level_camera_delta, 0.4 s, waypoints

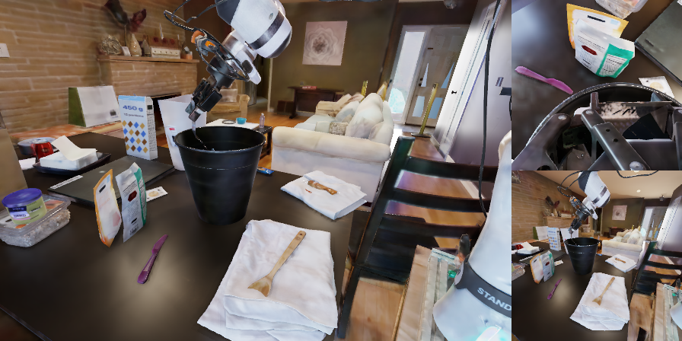R -171 136 683, -61 78 -14, -38 -14 92, 55. Camera 487, 2 40 92, 100 -4 0

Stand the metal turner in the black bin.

R502542539477524523460
